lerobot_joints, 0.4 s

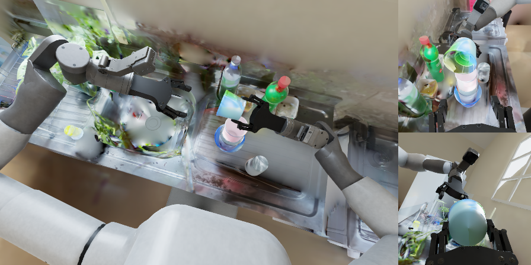R joints 59 49 -82 -89 63 -54 43, 381 -10 449, -8 93 37, 86 -12 50, 58. L joints -82 84 70 -112 -72 27 -60, 359 140 464, 13 -89 -43, -99 -15 0, 71. Camera 141 38 923, 30 8 -95, 27 -96 0
{"right_j1.pos": 59.3, "right_j2.pos": 49.3, "right_j3.pos": -81.6, "right_j4.pos": -88.6, "right_j5.pos": 63.3, "right_j6.pos": -53.6, "right_j7.pos": 43.0, "right_grip.pos": 80, "left_j1.pos": -81.7, "left_j2.pos": 83.6, "left_j3.pos": 69.7, "left_j4.pos": -112.2, "left_j5.pos": -71.8, "left_j6.pos": 26.5, "left_j7.pos": -59.9, "left_grip.pos": 98}

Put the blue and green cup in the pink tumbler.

{"right_j1.pos": 59.3, "right_j2.pos": 49.3, "right_j3.pos": -81.6, "right_j4.pos": -88.6, "right_j5.pos": 63.3, "right_j6.pos": -53.6, "right_j7.pos": 43.0, "right_grip.pos": 22, "left_j1.pos": -80.4, "left_j2.pos": 77.1, "left_j3.pos": 69.3, "left_j4.pos": -110.6, "left_j5.pos": -73.5, "left_j6.pos": 22.9, "left_j7.pos": -60.6, "left_grip.pos": 100}
